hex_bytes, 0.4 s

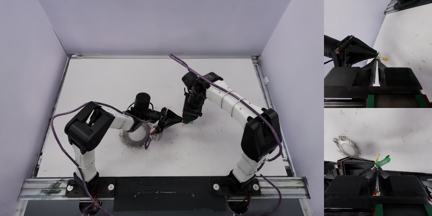R 105 808 430, -19 98 8, 96 20 -19, 2. L 78 821 432, 95 12 -28, -23 88 -41, 3. Camera 946, 0 86 52, 100 0 0

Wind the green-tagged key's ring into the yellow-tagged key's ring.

8027FB8087FC76E7EDFFF8087F38087C881C959FFF
